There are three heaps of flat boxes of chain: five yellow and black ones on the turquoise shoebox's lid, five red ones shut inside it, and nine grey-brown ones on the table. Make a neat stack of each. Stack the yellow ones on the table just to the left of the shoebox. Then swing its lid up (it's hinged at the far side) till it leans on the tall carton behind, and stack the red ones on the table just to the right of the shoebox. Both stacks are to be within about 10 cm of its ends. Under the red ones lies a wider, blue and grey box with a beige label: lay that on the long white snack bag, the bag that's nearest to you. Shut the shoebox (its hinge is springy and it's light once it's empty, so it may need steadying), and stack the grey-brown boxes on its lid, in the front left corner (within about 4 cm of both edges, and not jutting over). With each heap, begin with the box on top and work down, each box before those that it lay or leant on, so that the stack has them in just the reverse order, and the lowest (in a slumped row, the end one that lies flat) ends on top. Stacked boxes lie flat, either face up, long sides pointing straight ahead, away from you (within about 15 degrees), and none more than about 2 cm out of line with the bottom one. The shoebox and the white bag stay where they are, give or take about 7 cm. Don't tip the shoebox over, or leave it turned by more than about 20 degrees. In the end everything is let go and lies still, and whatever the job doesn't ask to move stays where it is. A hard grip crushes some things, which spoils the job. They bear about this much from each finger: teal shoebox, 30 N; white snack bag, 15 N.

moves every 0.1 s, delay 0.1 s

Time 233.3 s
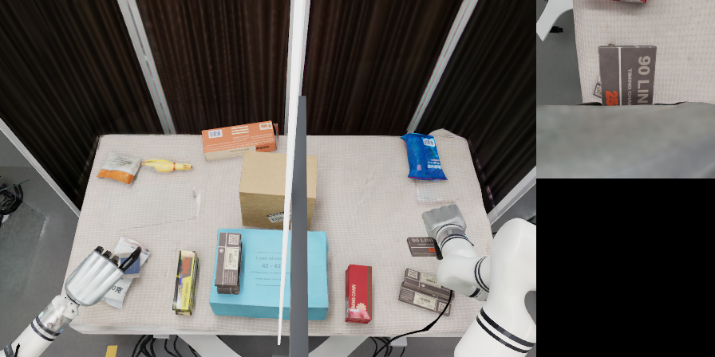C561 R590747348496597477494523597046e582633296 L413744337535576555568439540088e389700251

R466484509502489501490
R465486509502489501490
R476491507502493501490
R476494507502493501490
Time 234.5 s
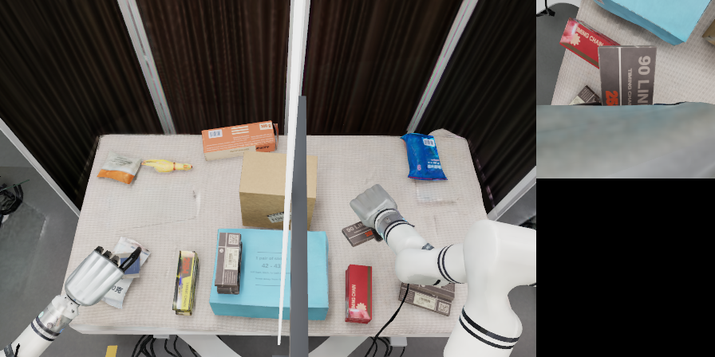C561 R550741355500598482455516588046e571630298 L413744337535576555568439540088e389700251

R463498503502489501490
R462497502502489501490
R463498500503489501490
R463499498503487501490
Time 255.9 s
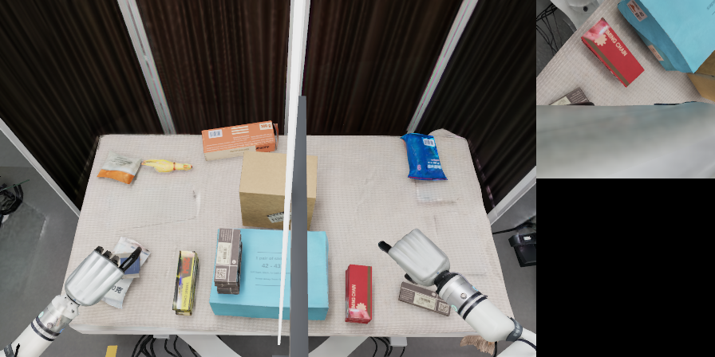C561 R567739333472595510437474573066e614651265 L413744337535576555568439540088e389700251

R533514493495519500500
R532516494495519500500
R528521494495518500500
R525524494495518500500
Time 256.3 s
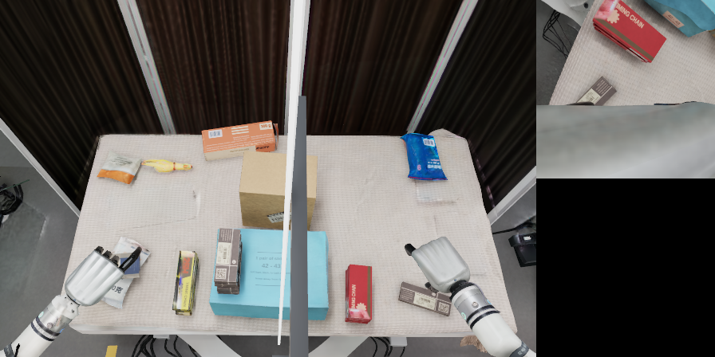C561 R582746330477597511460481590066e615654262 L413744337535576555568439540088e389700251

R521528494494518501500
R519529495495518502500
R515531496495518502500
R513533497495519501500
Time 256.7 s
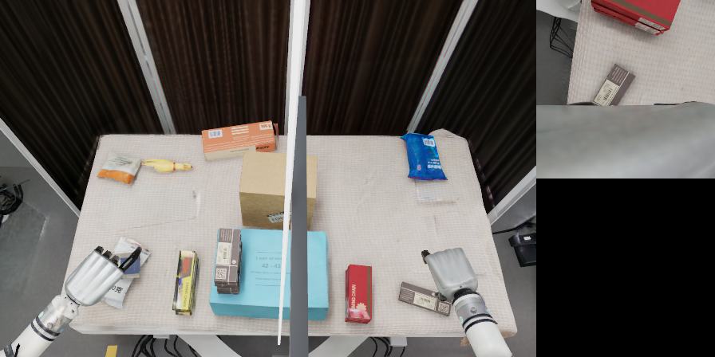C561 R591757328480598509484488598066e618665262 L413744337535576555568439540088e389700251

R508534498495518501500
R504535499496518501500
R501521500498511501500
R499519500498509502500
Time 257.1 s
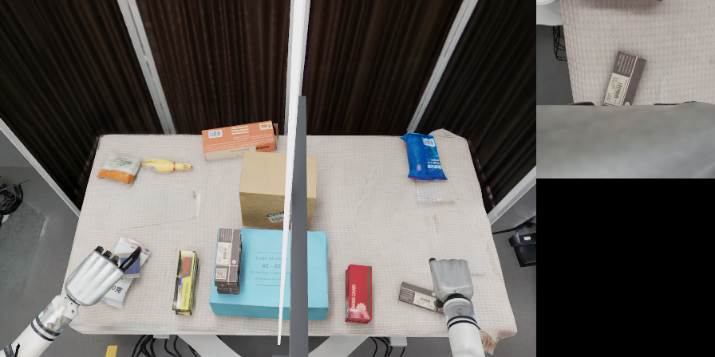C561 R594770327481598507506494600067e618680265 L413744337535576555568439540088e389700251

R503520502498511500500
R501523500497511500500
R499512501498506500500
R499510501499505500500
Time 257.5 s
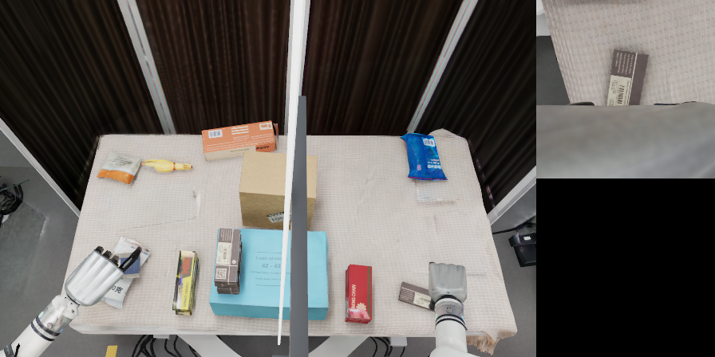C561 R595777327483598506519497598067e617689268 L413744337535576555568439540088e389700251

R500510501499506500500
R499512500498505500500
R500509501499504500500
R500508501500504500500
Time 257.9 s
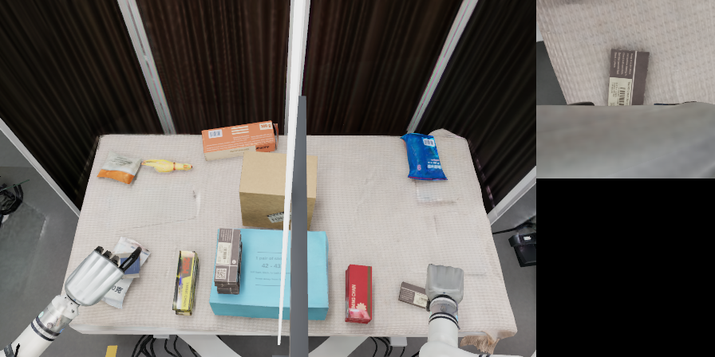C561 R595781327483598505526499597067e615694270 L413744337535576555568439540088e389700251

R500508501499504500500
R499508501499504500500
R500507501499504500500
R500504500
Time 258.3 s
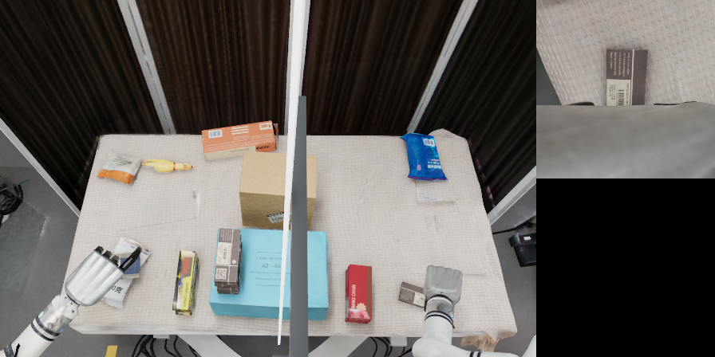C561 R595783327483598505530500595067e614697271 L413744337535576555568439540088e389700251

hold
hold
hold
R500509500
R500519500
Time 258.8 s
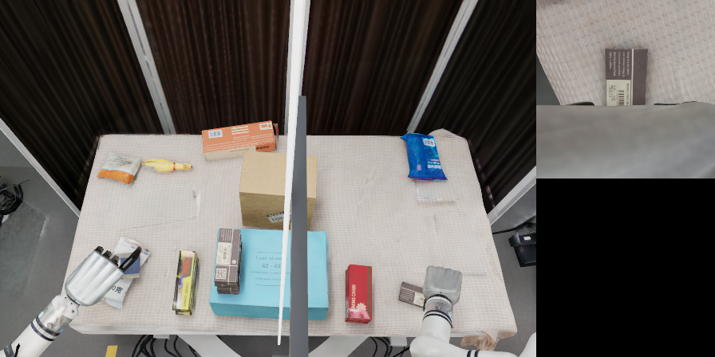C561 R595784328484598505532500595067e613699272 L413744337535576555568439540088e389700251

R498523499
R498523498500501500500
R499514499500501500460
R499506498499500500460
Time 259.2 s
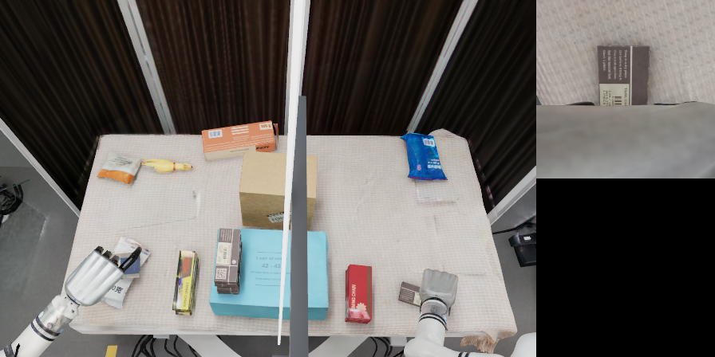C561 R595793328484599506533500595050e610704272 L413744337535576555568439540088e389700251

R500501499500500500480
R500500500500500500486
R500500500500500500486
R500500500500500500486
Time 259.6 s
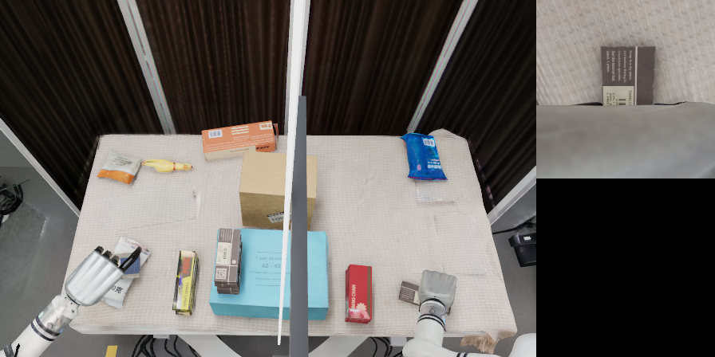C561 R595793327484599505533500595046e611703271 L413744337535576555568439540088e389700251

R500484500500498500490
R500468500501496501490
R502457502503489501490
R503455501504483501490
R501457498504480501490
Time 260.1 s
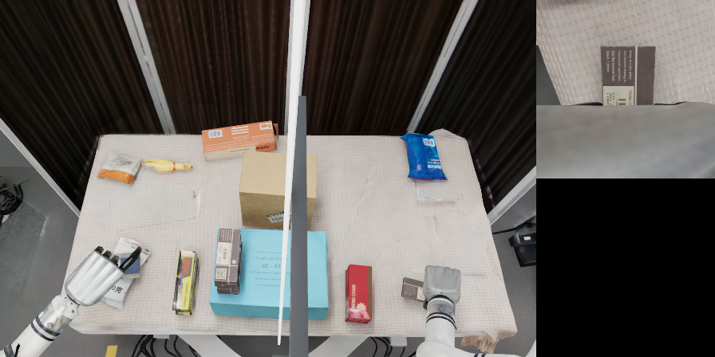C561 R594778328480598506519498598046e616689269 L413744337535576555568439540088e389700251

R500457498504480501490
R496458497503479501490
R495458497503479501490
R491460496503479500490
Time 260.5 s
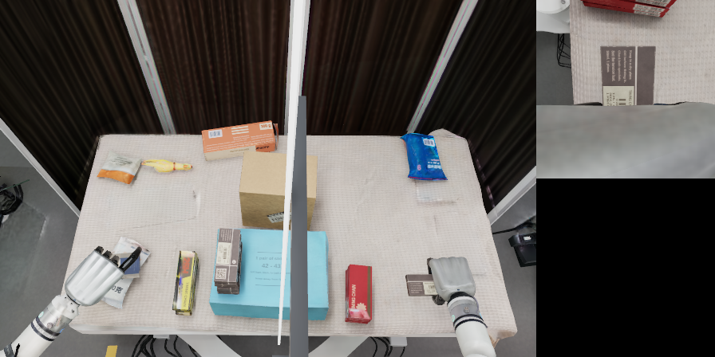C561 R592763328475597506494493600046e618668264 L413744337535576555568439540088e389700251

R490462496504479499490
R484464496504479500490
R481466496504479499490
R475470495505479500490
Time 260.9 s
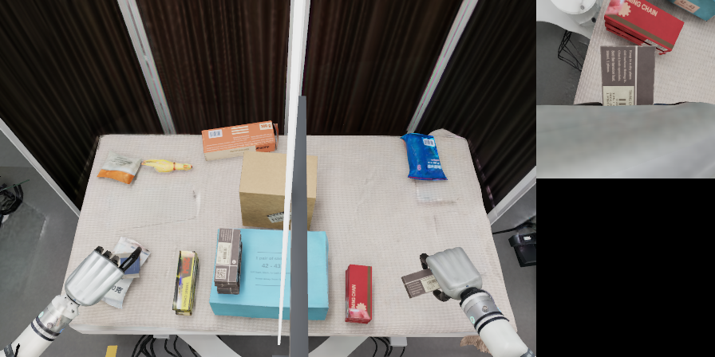C561 R584747326470595502463486592046e614650260 L413744337535576555568439540088e389700251

R471473496505479501490
R469479496504480501490
R468483497505481501490
R477489497504487501490
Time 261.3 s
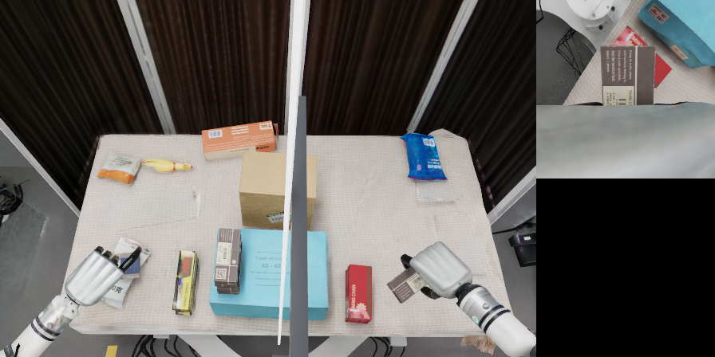C561 R571738324468595499440480577046e611644261 L413744337535576555568439540088e389700251

R475492497503487501490
R469493496503485502490
R474494497503487502490
R473496497503487502490
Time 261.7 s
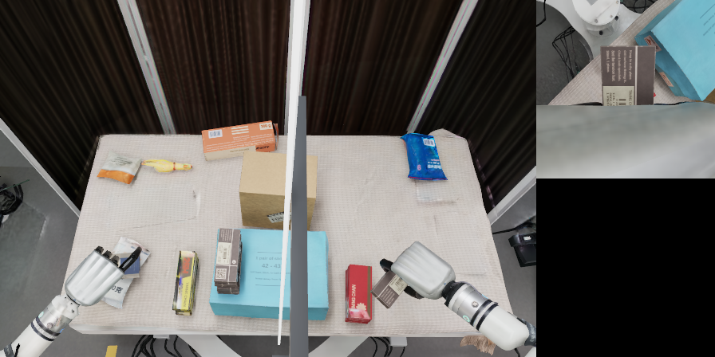C561 R561736322466594497427476565046e611644264 L413744337535576555568439540088e389700251

R468497497504484502490
R472497497503487502490
R472498498503487502490
R467499498503484502490
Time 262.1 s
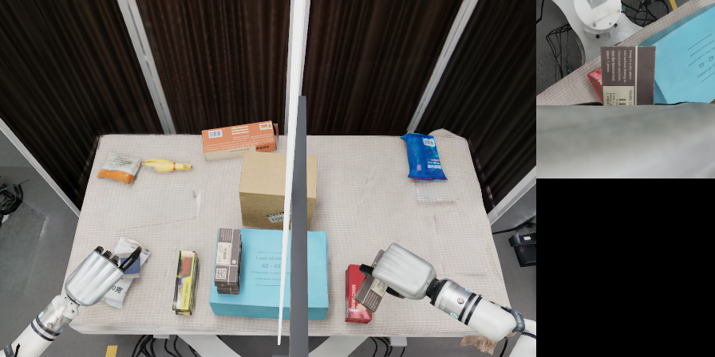C561 R551735321465594494417473549046e612647268 L413744337535576555568439540088e389700251

R472499498502487502490
R473500500503487502490
R467500501503484502490
R471499501503487502490
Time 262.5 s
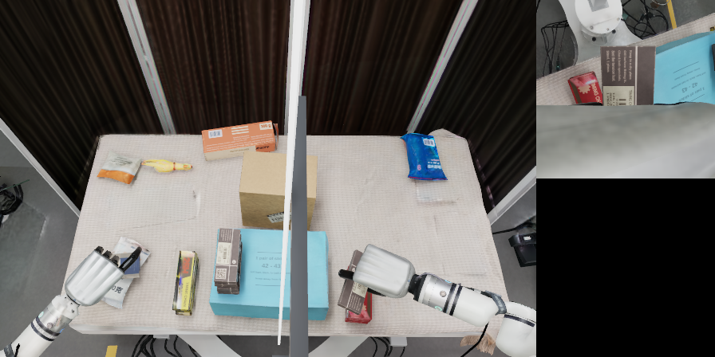C561 R540735321465593491411469533046e612651273 L413744337535576555568439540088e389700251

R472499503502490500490
R468500505501491498490
R467498505501492499490
R466498505501495498490
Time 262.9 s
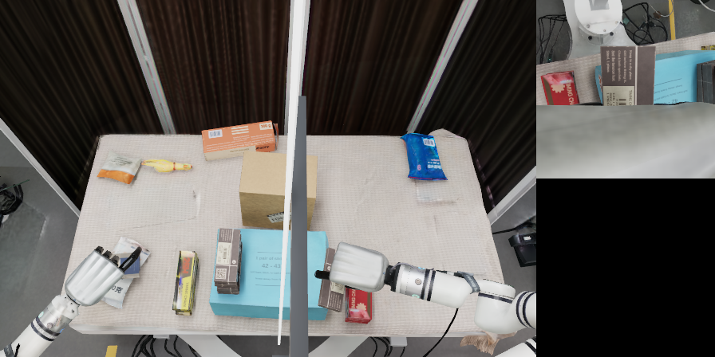C561 R529735323467594488407469519046e610654282 L413744337535576555568439540088e389700251

R464499506500497496490
R462498506499496495490
R463499508499496494490
R462499509500497495490
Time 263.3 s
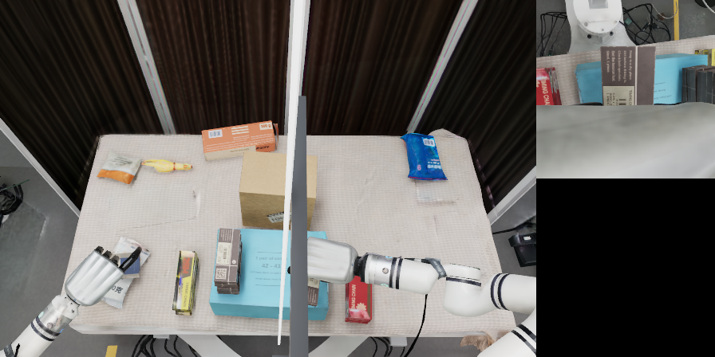C561 R513735327475596486404477515046e605655291 L413744337535576555568439540088e389700251

R462498508500497495490
R462498508499497495490
R463498511500497495490
R470499509500497496490
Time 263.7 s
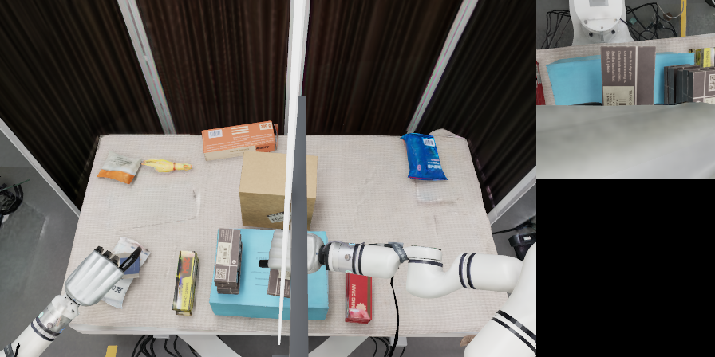C561 R499735331482597485402484512046e597656301 L413744337535576555568439540088e389700251

R470499508500497496490
R467500510500497495490
R463499510500497495490
R463499511500497494490
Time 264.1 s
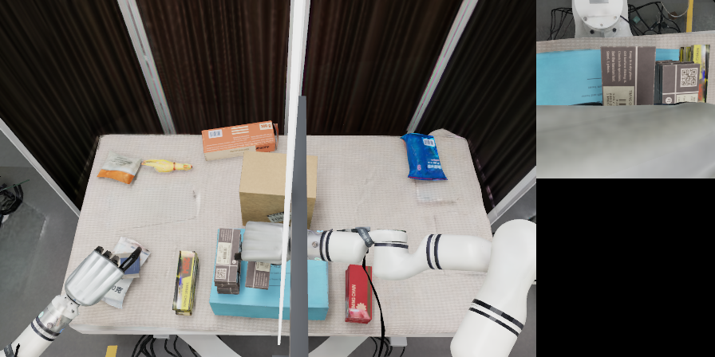C561 R489735335488598484401490509046e587656308 L413744337535576555568439540088e389700251

R465501510500497495490
R470500509502496495490
R477501506501497496490
R483504505501497497490
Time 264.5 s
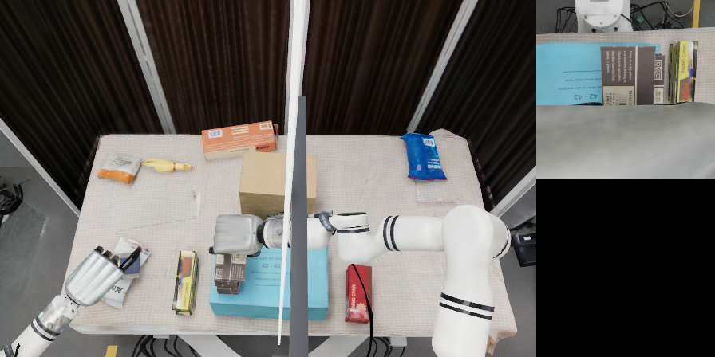C561 R475735339497598482400498506046e569650313 L413744337535576555568439540088e389700251

R487508504
R490509502500498498490
R494506501
R496505500
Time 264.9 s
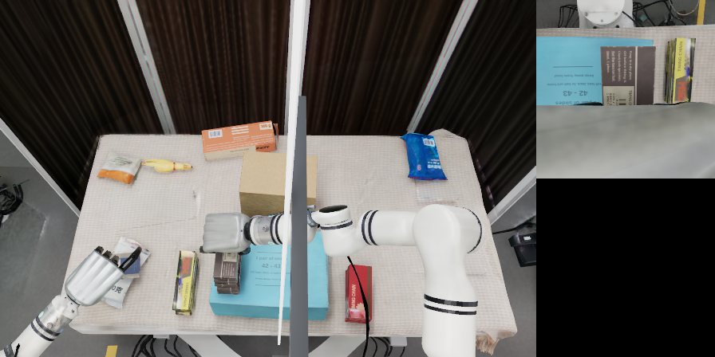C561 R471738340500598482400500504046e561650314 L413744337535576555568439540088e389700251

R499506500
R500507500
R500507501
R499507500
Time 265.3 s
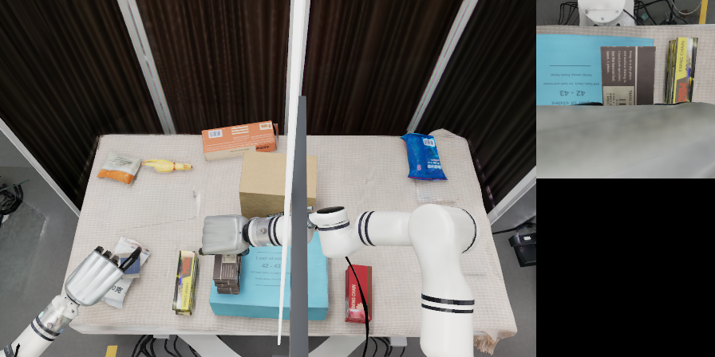C561 R471741340500598482400500503046e561651315 L413744337535576555568439540088e389700251

R499505500
R500502500
hold
hold
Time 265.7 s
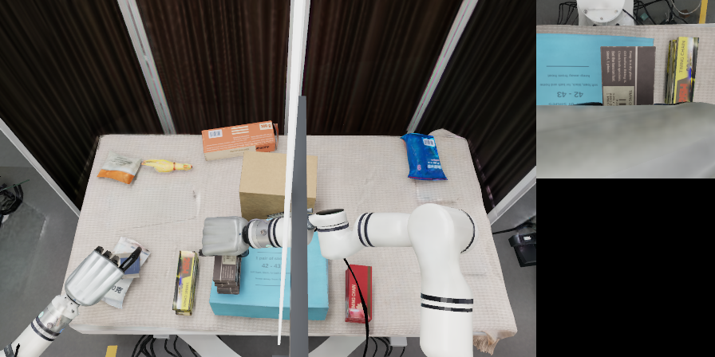C561 R471742340499598482400500503046e561653316 L413744337535576555568439540088e389700251

hold
R500500500500500500524
R500500500500500500524
R500500500500500500515
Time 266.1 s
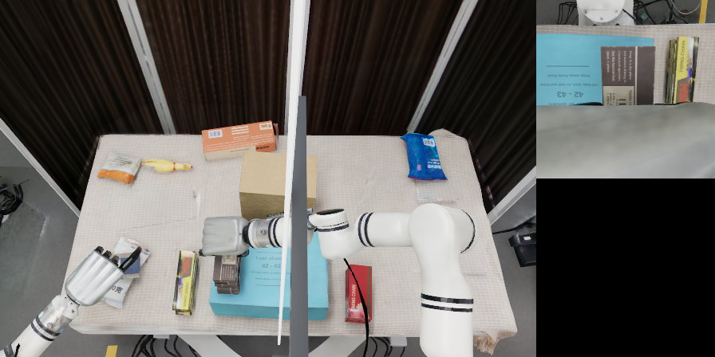C561 R471742340499598482400500503058e561653316 L413744337535576555568439540088e389700251

R500500500500500500505
hold
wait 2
R500484500
R500467500
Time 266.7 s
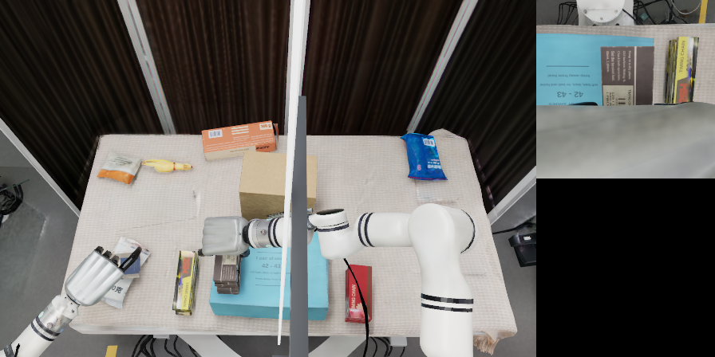C561 R471741340499598481400500504060e561652315 L413744337535576555568439540088e389700251

R510466503
R524478504
R535491505
R536495505
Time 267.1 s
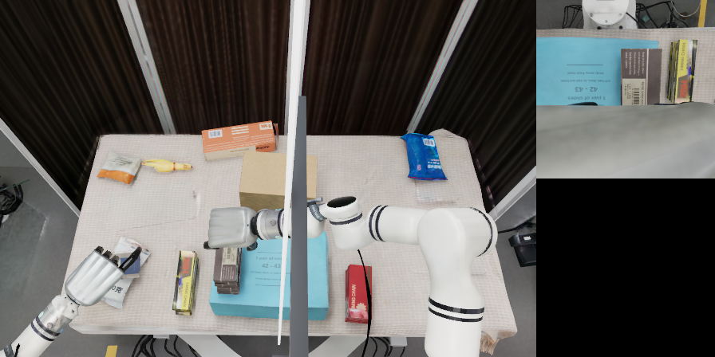C561 R479731341499598482400500503060e563641309 L413744337535576555568439540088e389700251

R537498504
R537498504
R537498504
R535499504
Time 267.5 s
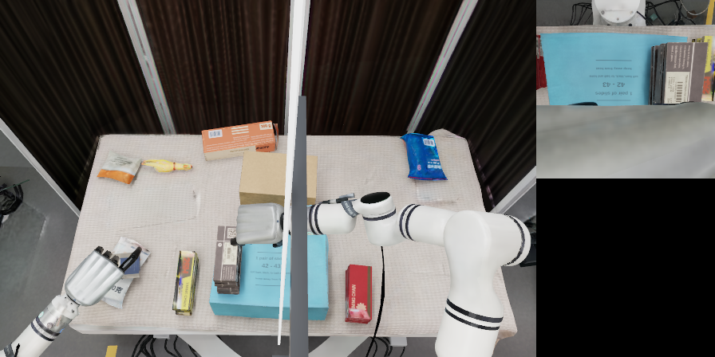C561 R493730342499598482400500503060e571638306 L413744337535576555568439540088e389700251

R522499502
R519499501
R519499501
R520500503
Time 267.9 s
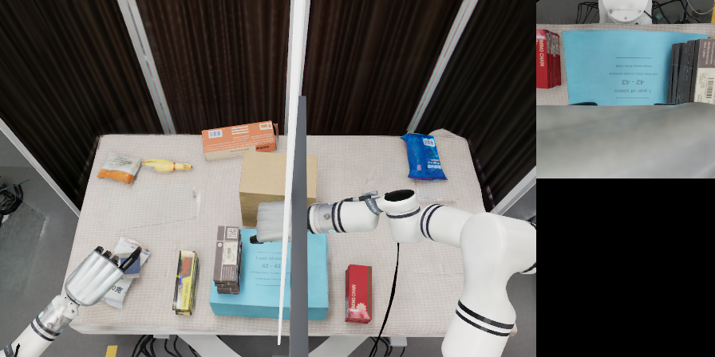C561 R502730343500598482400500503060e575637304 L413744337535576555568439540088e389700251

R516499502
R509499501
R507499501
R508499501
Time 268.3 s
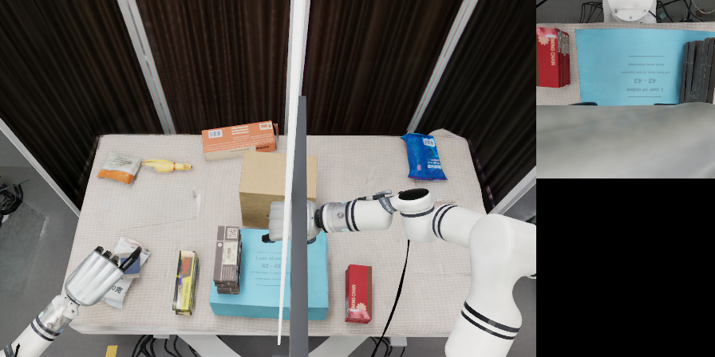C561 R506730343499598482400500503060e577637302 L413744337535576555568439540088e389700251

R509500502
R509500502
R508499501
R508499501
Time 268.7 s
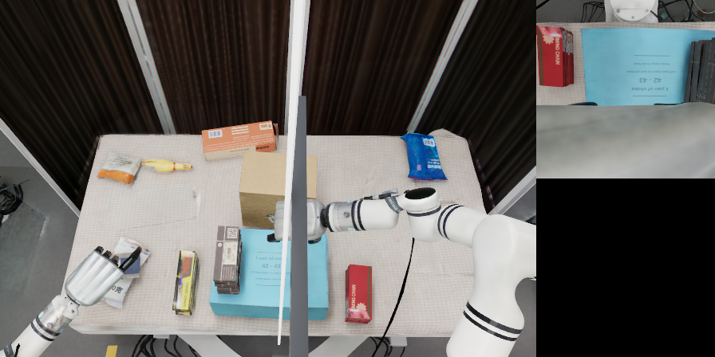C561 R510730344499598482400500503060e578637302 L413744337535576555568439540088e389700251

R506499501
R503500501
hold
hold
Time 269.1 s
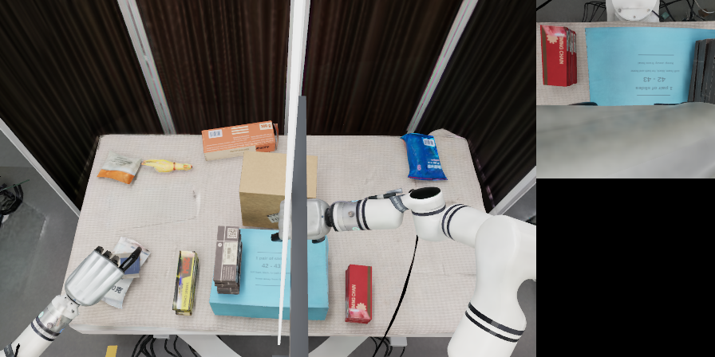C561 R511730344499598482400500503060e579637302 L413744337535576555568439540088e389700251

hold
hold
hold
hold
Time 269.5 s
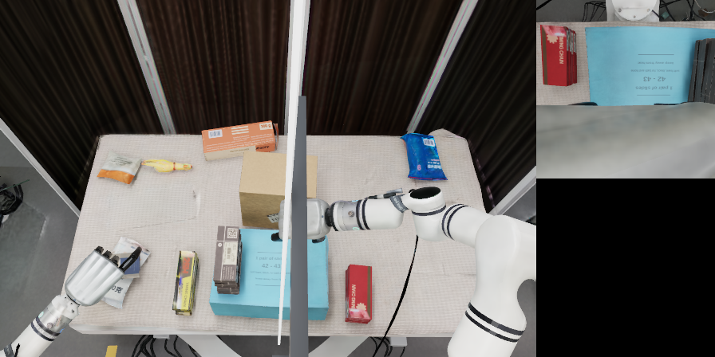C561 R511730344499598482400500503060e579637302 L413744337535576555568439540088e389700251

hold
hold
hold
hold
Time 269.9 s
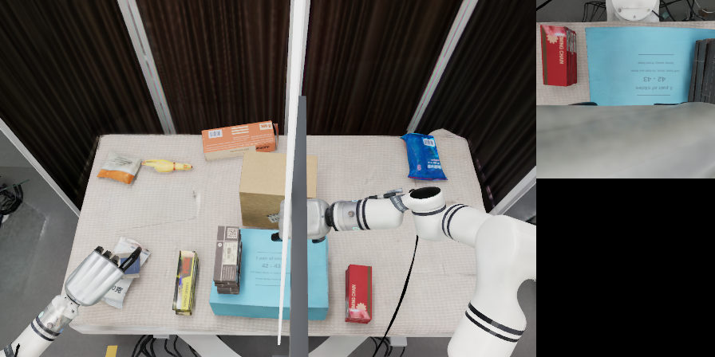C561 R511730344499598482400500503060e579637302 L413744337535576555568439540088e389700251

hold
hold
hold
hold
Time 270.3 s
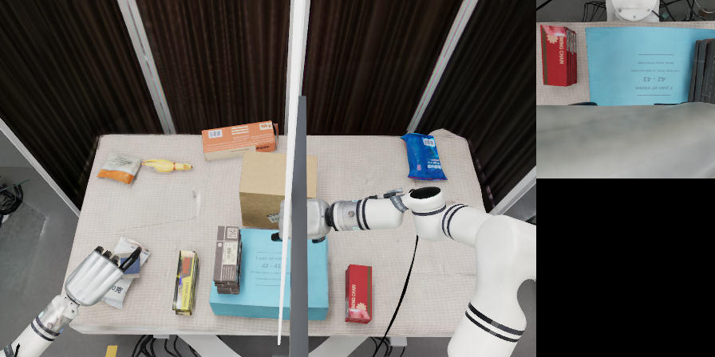C561 R511730344499598482400500503060e579637302 L413744337535576555568439540088e389700251

done
